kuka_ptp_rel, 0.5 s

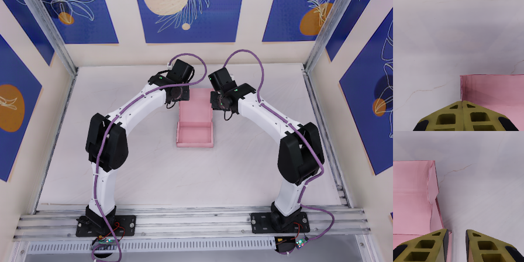R joints 30 103 86 -41 15 29, 422 -115 158, 58 4 -82, -2 -100 -6, 18. L joints -33 119 107 -44 -18 -25, 475 57 155, 61 -1 -79, -3 -100 -1, 0. Camera -179 -11 955, 51 -1 -86, -2 -100 0

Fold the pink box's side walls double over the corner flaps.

R: PTP_REL {A1 -5.53, A2 -6.86, A3 -13.11, A4 4.34, A5 -18.16, A6 1.68}
R: GRIP(4.7)
L: GRIP(0.0)
